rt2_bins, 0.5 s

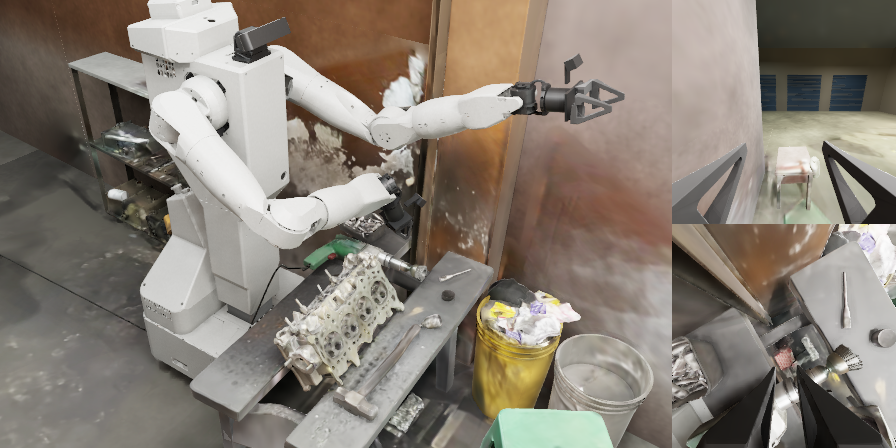R 472 238 114, 21 33 -92, 86 -50 1, 25. L 995 178 716, 98 -5 21, -5 -100 0, 89. Camera 1230 -1278 1305, -46 68 -56, 83 56 0

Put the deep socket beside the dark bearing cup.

0 77 143 131 127 123 154 181 128 128 128 128 128 128 3
